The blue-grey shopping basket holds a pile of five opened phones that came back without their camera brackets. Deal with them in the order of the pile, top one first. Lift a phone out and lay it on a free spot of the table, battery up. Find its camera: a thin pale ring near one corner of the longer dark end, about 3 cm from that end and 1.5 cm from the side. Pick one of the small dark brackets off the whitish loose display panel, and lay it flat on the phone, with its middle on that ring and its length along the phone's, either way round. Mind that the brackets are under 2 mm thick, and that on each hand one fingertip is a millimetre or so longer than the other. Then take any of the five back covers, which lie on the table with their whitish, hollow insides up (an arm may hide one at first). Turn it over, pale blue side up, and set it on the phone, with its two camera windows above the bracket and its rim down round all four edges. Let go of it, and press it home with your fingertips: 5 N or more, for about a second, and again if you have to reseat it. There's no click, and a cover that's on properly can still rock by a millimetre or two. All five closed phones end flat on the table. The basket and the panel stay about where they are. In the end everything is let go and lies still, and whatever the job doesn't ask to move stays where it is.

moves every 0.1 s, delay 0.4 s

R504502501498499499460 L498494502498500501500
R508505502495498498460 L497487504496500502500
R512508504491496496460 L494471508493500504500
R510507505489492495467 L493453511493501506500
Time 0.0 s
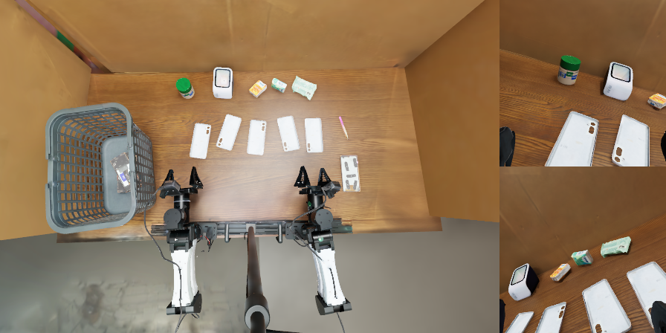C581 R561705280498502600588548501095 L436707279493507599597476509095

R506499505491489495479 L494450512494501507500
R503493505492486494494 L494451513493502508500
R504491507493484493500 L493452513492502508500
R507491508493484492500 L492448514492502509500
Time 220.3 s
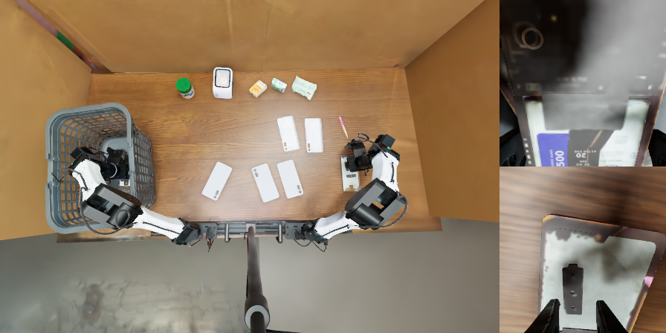C581 R616751288497600502598502518024 L362747278502600499600498504077

L500499500500500500494
L500499500500500500504
hold
hold
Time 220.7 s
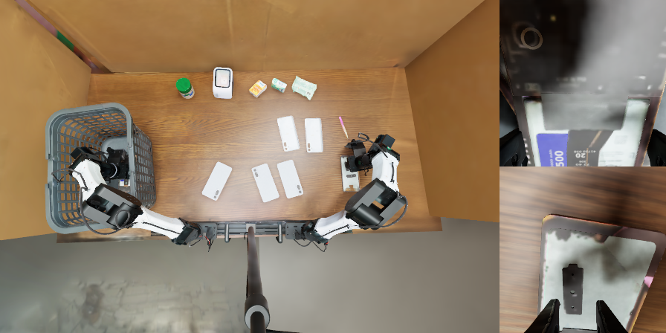C581 R616751288497600502598502518024 L362747278502600499600498504076

L498488502502500503500
L495477504504500506500
L497463502503500504500
L499449501502500503500
L496445504503500504500
L487437511509500512500
L487432511512500515500
L491427509513501516500
L491436509511501514500
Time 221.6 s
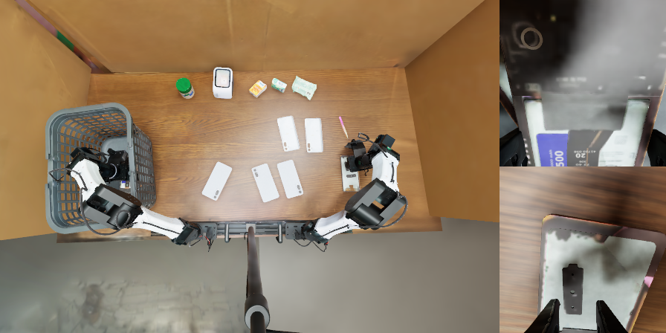C581 R616751288497600502598502518024 L364744276508600494600493504076

L492437508511501514500
L494437507512501514500
L495431506513501515500
L495436507512501515500
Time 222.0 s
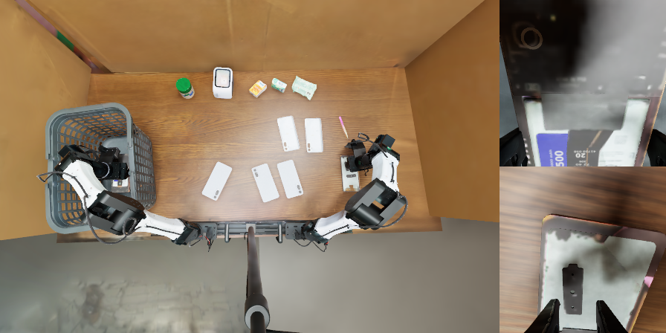C581 R616751288497600502598502518024 L363731277500600500600500504076

L494434507512501515500
L496434506512501514500
L497429506513501516500
L498435506512501515500
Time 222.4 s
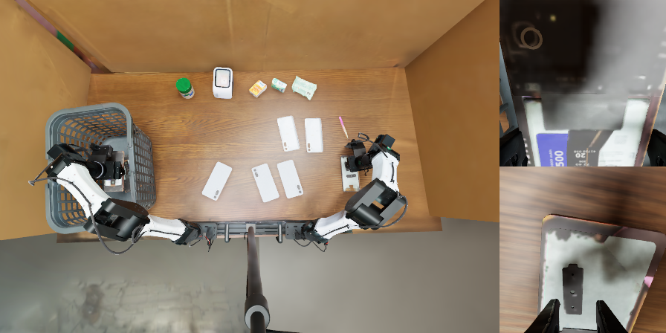C581 R616751288497600502598502518024 L362719277492599506600508504076

L499433505513501515500
L499432504513501515500
L500428504513501516500
L501435504512501515500
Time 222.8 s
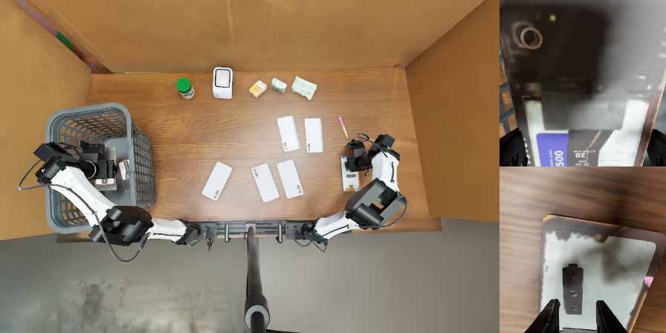C581 R616751288497600502598502518024 L361707278484598512599516505076

L504434504513501515500
L508432504513502514500
L509429504514502515500
L517429508515503514500
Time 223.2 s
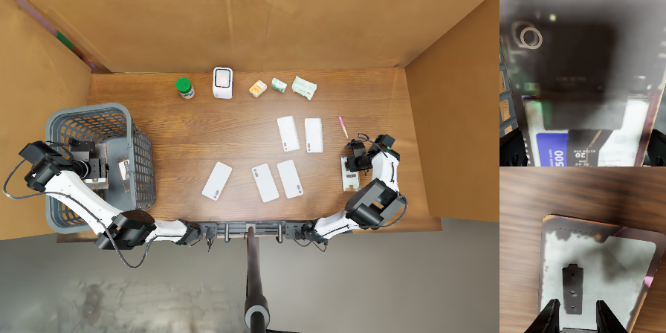C581 R616751288497600502598502518024 L360695278475595519597524507076

L527431510515504512500
L527441509514504510500
L532450511514504508500
L539457512513504505500
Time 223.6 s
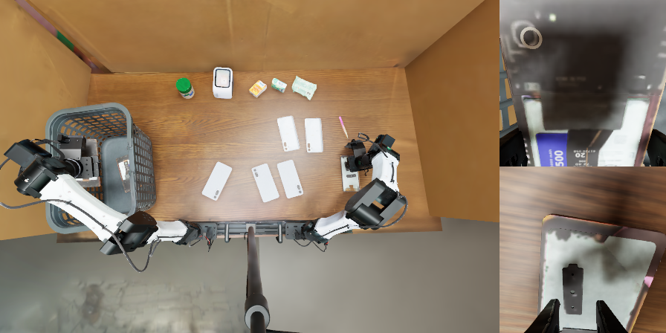C581 R616751288497600502598502518024 L361683279468591525595531508076

L542461512512505504500
L545465512512505502500
L545470511511505500500
L549475512510505499500
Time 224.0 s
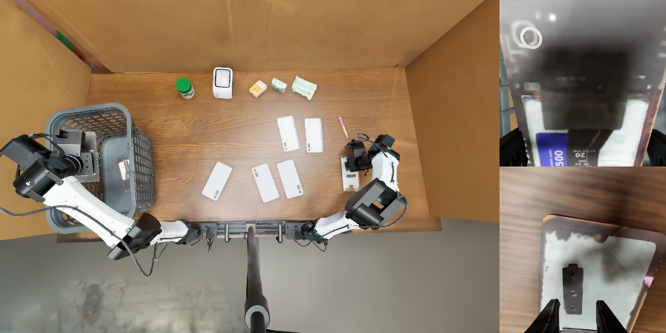C581 R616751288497600502598502518024 L368674283465588533594535506076

L539479508509504499500
L539481508509504498500
L541482507509504497500
L547483510509505497500
